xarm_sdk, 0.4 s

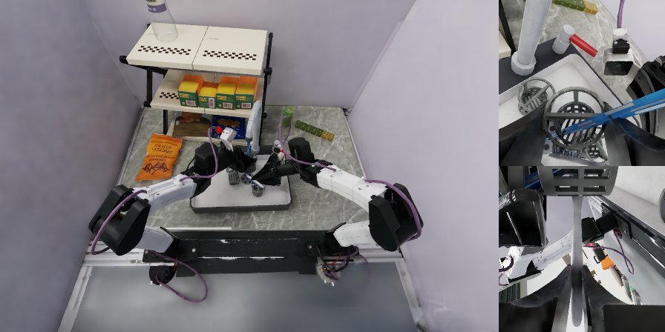R 215 -13 185, 8 92 -39, -35 -34 -87, 13. L 312 11 179, 60 -78 -19, -64 -61 47, 56. Camera -131 33 864, 51 -3 -86, -3 -100 2
right.set_servo_cartesian([214.7, -13.4, 184.5, -114.3, 16.9, -12.5])
right.set_gripper_position(125)
left.set_servo_cartesian([312.4, 11.2, 179.0, 112.3, -59.5, 18.3])
left.set_gripper_position(551)

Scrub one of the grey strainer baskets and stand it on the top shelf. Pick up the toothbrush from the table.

right.set_servo_cartesian([204.8, -19.9, 189.0, -113.1, 15.5, -12.7])
right.set_gripper_position(0)
left.set_servo_cartesian([312.2, 11.1, 178.9, 112.3, -59.5, 18.3])
left.set_gripper_position(445)
